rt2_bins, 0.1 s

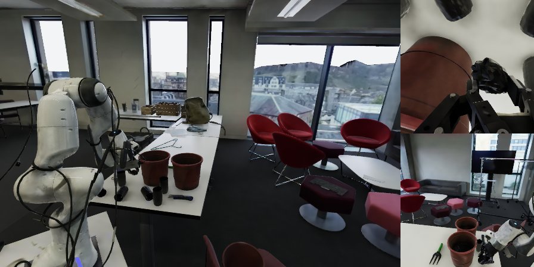R 358 437 138, 33 33 -88, -89 42 -18, 40. Camera 38 -740 735, 56 78 -28, 82 -57 3

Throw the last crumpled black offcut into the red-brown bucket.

0 132 121 128 127 129 130 254
